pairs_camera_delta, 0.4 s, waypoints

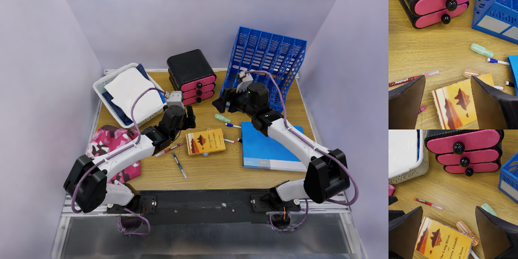R 116 -123 901, -59 -48 64, 80 -26 54, 74. L -35 -56 919, 27 -55 79, 95 0 -32, 64. Camera 953, 0 -48 -87

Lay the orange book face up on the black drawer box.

R: position x=+14 y=+125 z=+46 rotation rx=+0.7 ry=+2.5 rz=-2.4 grip=-8 | L: position x=+11 y=+107 z=+29 rotation rx=-1.0 ry=+1.4 rz=+2.7 grip=+1
